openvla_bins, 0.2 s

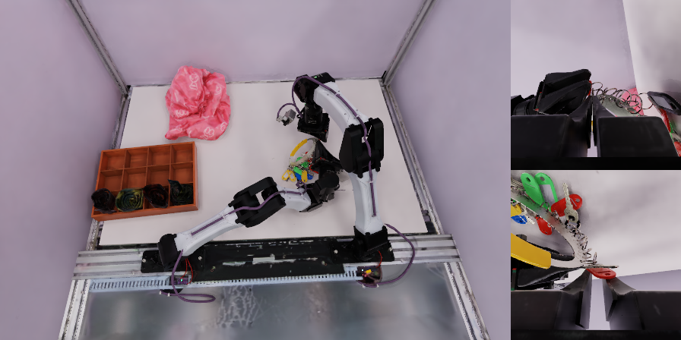R 246 -118 1027, 17 51 85, 31 -84 44, 16. L 234 -91 1024, 16 -90 41, -32 35 88, 2. Camera 947, 0 -47 -89

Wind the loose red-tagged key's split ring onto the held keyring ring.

132 125 124 131 116 136 45 128 127 128 123 142 120 0
